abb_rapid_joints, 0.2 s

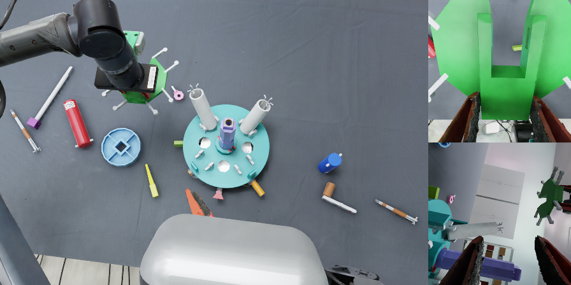R joints -29 166 -43 -145 -73 -45, 263 75 183, 83 55 -6, -6 19 98, 41. L joints -56 143 -75 -13 93 -69, 437 208 309, 0 -4 -100, 0 -100 4, 38. Camera 159 23 1027, 26 3 -96, 10 -99 0
T_ROB_R: MoveAbsJ [-29.4,165.5,-42.8,-145.2,-73.2,-44.8], vmax, fine, tool0;
T_ROB_R: g_MoveTo 40.6;
T_ROB_L: MoveAbsJ [-56.4,142.8,-74.6,-12.9,92.7,-68.9], vmax, fine, tool0;
T_ROB_L: g_MoveTo 37.7;

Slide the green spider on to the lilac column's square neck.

T_ROB_R: g_MoveTo 41.7;
T_ROB_L: MoveAbsJ [-57.4,142.9,-74.1,-13.5,93.2,-69.3], vmax, fine, tool0;
T_ROB_L: g_MoveTo 23.7;
